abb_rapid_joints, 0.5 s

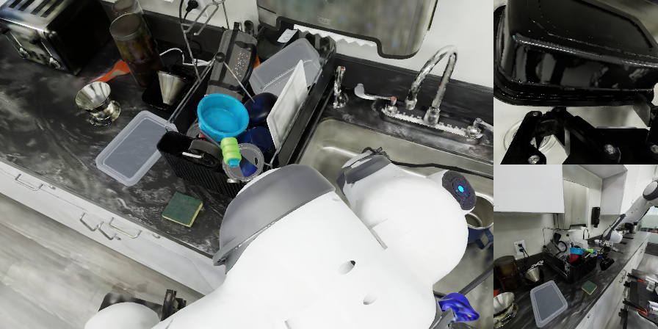R joints -63 39 25 -123 7 147 -47, 449 -249 114, 7 38 -92, 1 92 38, 83. Camera 50 -221 1046, 48 26 -83, 27 -95 -14
MoveAbsJ [-62.7,38.7,25.3,-122.7,6.6,147.1,-46.8], vmax, fine, tool0;
g_MoveTo 83.3;

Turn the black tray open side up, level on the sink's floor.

MoveAbsJ [-64.9,31.8,25.9,-129.2,7.9,147.4,-45.4], vmax, fine, tool0;
g_MoveTo 83.1;
